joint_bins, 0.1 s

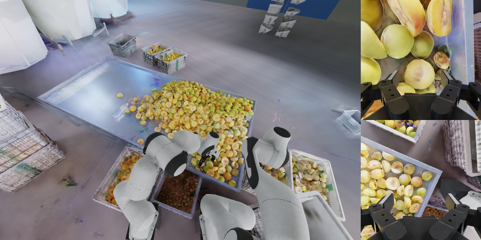R joints -12 -44 -20 -151 -14 108 22, 269 -424 717, 0 1 -100, -100 -2 0, 85. L joints -41 29 -5 -117 1 135 31, 377 -167 438, -16 11 -98, -83 52 19, 69. Camera -123 6 1545, 64 3 -76, 7 -100 2

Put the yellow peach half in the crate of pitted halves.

128 128 128 128 128 128 128 255 128 128 128 128 128 128 128 208
